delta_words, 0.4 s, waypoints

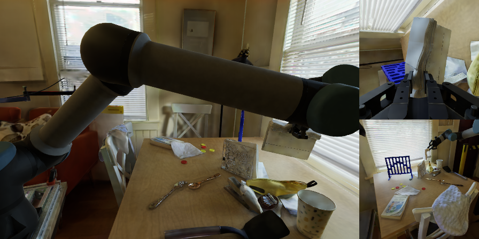R 402 162 595, 22 56 80, -14 83 -54, 17. Camera 443, 0 23 97, 100 -2 0

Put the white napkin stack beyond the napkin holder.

R right 58 down 68 away 172 tipaway 4 cw 4 close 17
